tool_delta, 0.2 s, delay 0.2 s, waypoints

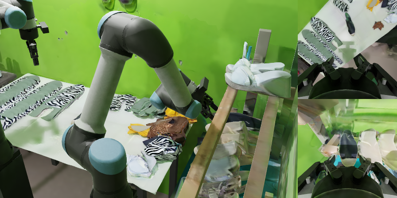R 303 774 1152, 74 65 -19, -25 0 -97, 85. L -516 566 1281, 0 100 0, 44 0 -90, 85. Camera 937, 0 52 86, 100 0 0

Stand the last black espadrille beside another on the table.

R501500533501500500496
